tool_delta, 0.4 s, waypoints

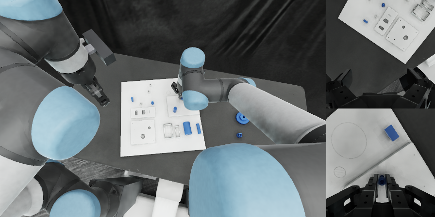R 95 712 347, 0 100 0, 87 0 -50, 11. L -198 435 228, -2 100 1, 65 2 -76, 85. Camera 758, 0 93 37, 100 0 0

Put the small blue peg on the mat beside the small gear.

R499504459500500500489 L500500500
